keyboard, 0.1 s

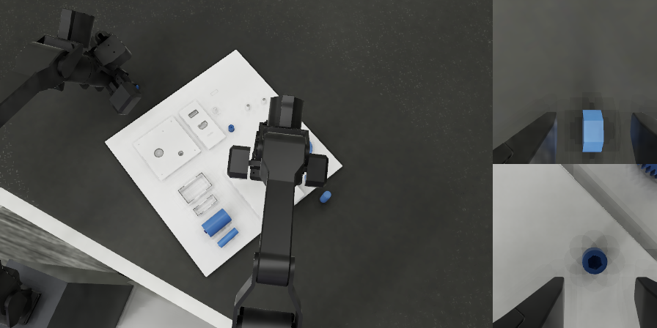R 56 825 236, 2 99 17, 99 0 -12, 28. L -274 845 459, 38 87 31, 63 0 -78, 30. Camera 897, -1 96 29, 100 1 0

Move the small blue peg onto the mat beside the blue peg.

R> d1 L> x1
